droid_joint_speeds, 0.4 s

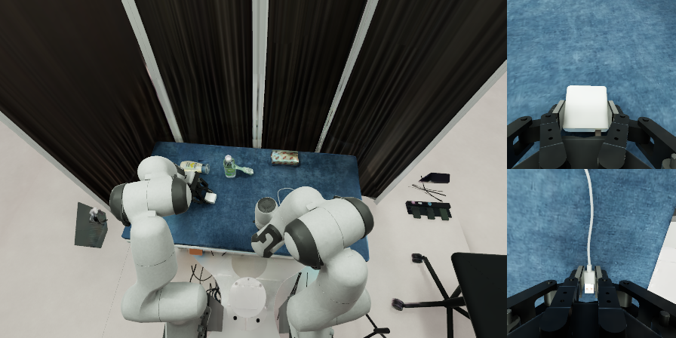R joints 14 12 12 -159 -16 170 79, 329 -65 21, 0 0 -100, -99 -12 0, 13. L joints 3 34 9 -118 -53 120 106, 514 222 24, -11 -66 -74, -99 17 0, 47. Camera -81 -29 1250, 53 2 -85, 2 -100 -1

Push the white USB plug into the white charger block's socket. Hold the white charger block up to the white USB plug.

[-0.10, -0.06, 0.14, 0.14, 0.21, -0.21, -0.13, 1.00, -0.11, -0.32, -0.08, -0.40, -0.20, 0.21, -0.07, 0.92]
